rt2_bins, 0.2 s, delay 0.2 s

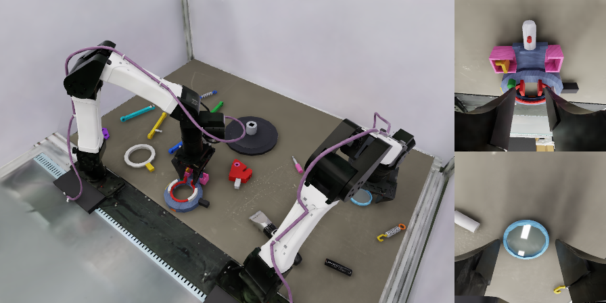R 442 -402 17, 36 8 -93, 25 -97 1, 87. L 158 44 49, -1 1 -100, 18 -98 -1, 45. Camera -230 -399 776, 54 42 -73, 60 -80 -1

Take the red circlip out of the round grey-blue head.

0 128 128 128 128 128 128 0 128 128 128 127 128 129 139
